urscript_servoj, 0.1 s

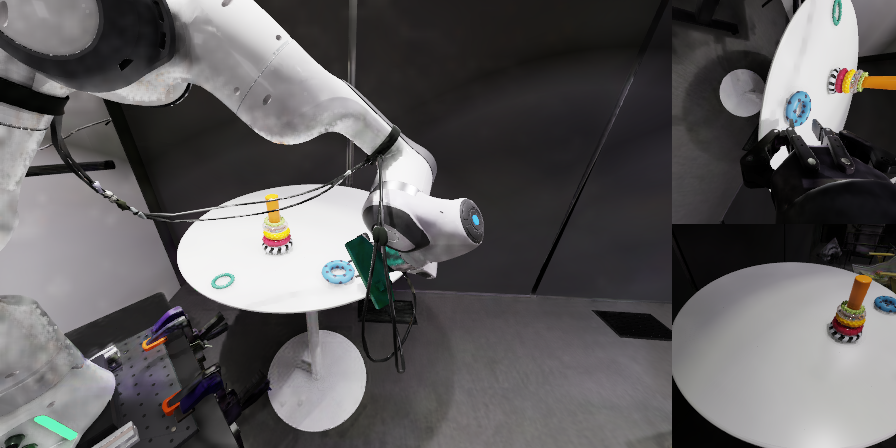R joints -17 40 -15 -97 51 103 -51, 581 -152 77, 7 71 -70, 7 70 71, 38. Camera 190 -487 494, 60 63 -49, 72 -69 -1
servoj([-0.3053, 0.6937, -0.2549, -1.6921, 0.8984, 1.7973, -0.8934])
rq_move(145)

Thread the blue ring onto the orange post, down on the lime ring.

servoj([-0.2975, 0.7030, -0.2485, -1.7042, 0.9073, 1.8212, -0.9013])
